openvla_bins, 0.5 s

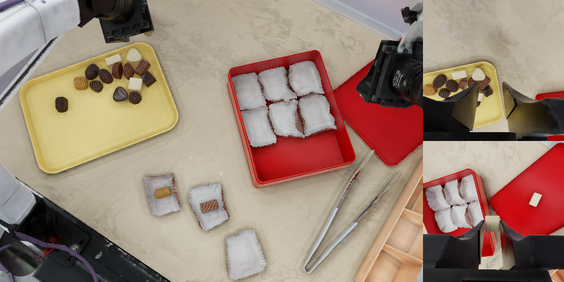R 286 -101 659, -10 -40 91, 99 5 13, 26. L -153 -222 743, 4 -22 98, 97 -23 -9, 43. Camera 751, 0 -27 -96

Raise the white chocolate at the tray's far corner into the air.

142 120 166 132 136 122 44 128 129 130 127 128 129 129
